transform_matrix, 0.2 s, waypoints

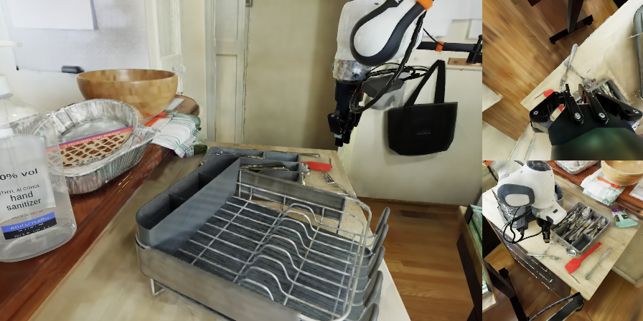R 423 -221 156, -5 -4 -100, 44 90 -6, 25. Camera 381 608 451, 35 -84 -43, -92 -40 3
matrix: -0.898 0.436 -0.055 0.423 0.438 0.898 -0.036 -0.221 0.034 -0.056 -0.998 0.156; gripper: 0.025

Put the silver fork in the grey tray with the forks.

matrix: -0.766 0.643 -0.012 0.418 0.643 0.766 -0.004 -0.223 0.007 -0.011 -1.000 0.120; gripper: 0.026
